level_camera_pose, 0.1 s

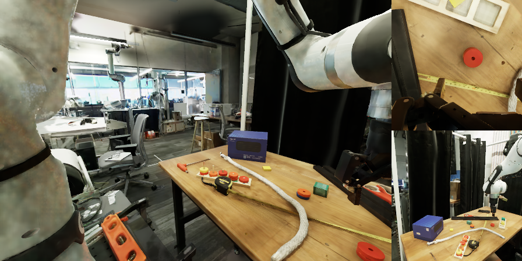R 346 211 257, 0 100 -1, -97 0 25, 82. Camera 327, -1 20 98, 100 3 0
R586553314500600499403500525082

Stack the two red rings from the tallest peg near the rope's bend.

done
